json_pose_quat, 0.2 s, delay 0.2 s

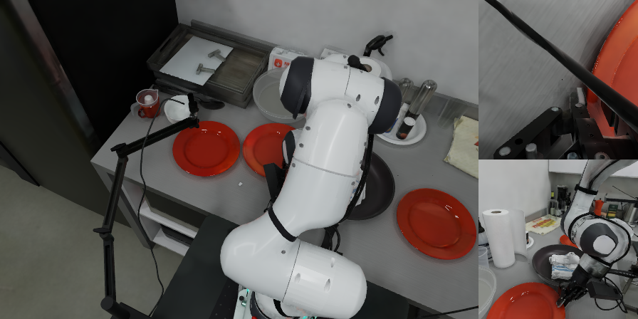R 472 122 25, 39 31 -86, 68 53 50, 24. Camera -210 11 1162, 50 21 -84, 40 -92 0
{"arm": {"position": [0.472, 0.122, 0.025], "rotation": [0.112, 0.422, 0.868, 0.234], "gripper": 0.024}}

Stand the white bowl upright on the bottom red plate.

{"arm": {"position": [0.473, 0.122, 0.029], "rotation": [0.116, 0.422, 0.867, 0.239], "gripper": 0.030}}
